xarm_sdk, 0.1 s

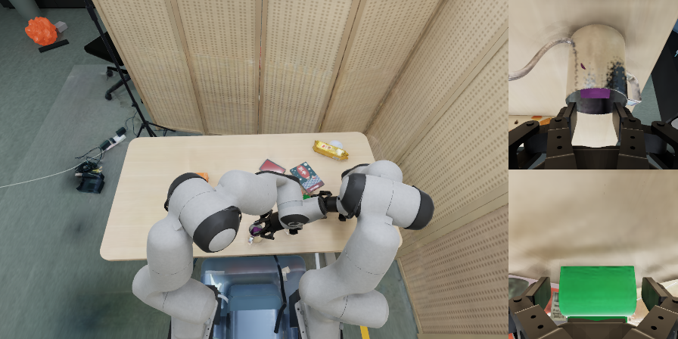R 446 -260 16, 24 73 -64, -95 32 1, 85. L 291 1 99, -2 70 -72, -100 -4 -1, 36. Camera -91 18 1186, 53 0 -85, 2 -100 1
right.set_servo_cartesian([445.8, -260.5, 16.3, 179.4, 50.3, -109.2])
right.set_gripper_position(848)
left.set_servo_cartesian([291.1, 1.2, 98.7, -179.1, 44.1, -87.2])
left.set_gripper_position(356)

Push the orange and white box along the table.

right.set_servo_cartesian([443.8, -258.5, 21.1, 179.5, 50.7, -109.0])
right.set_gripper_position(850)
left.set_servo_cartesian([289.4, 2.3, 98.7, -179.5, 44.2, -87.5])
